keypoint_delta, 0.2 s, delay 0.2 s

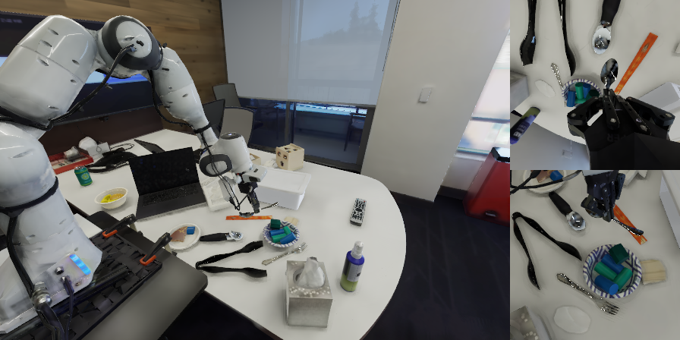R -15 553 709, 22 98 5, -28 1 96, 9. Camera 671, -2 46 89, 100 4 0

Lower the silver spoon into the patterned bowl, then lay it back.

R416528535446505495456505480
